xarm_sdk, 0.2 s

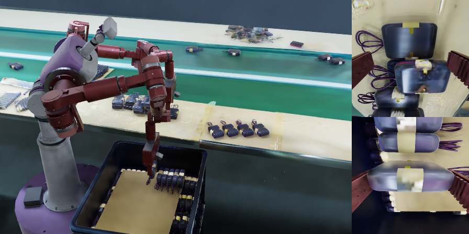R 345 -186 -101, 0 -2 -100, -33 -95 2, 87. L 471 105 63, 0 -1 -100, -29 -96 1, 92. Camera 266 -1612 1173, 11 82 -56, 99 -14 0
right.set_servo_cartesian([344.8, -185.8, -101.4, 178.6, -0.2, -19.0])
right.set_gripper_position(801)
left.set_servo_cartesian([471.1, 105.2, 62.8, 179.6, -0.1, -16.9])
left.set_gripper_position(850)

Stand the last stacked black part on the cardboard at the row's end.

right.set_servo_cartesian([343.9, -186.7, -105.5, 178.9, -0.2, -18.7])
right.set_gripper_position(424)
left.set_servo_cartesian([471.2, 105.3, 60.5, 179.7, -0.4, -17.1])
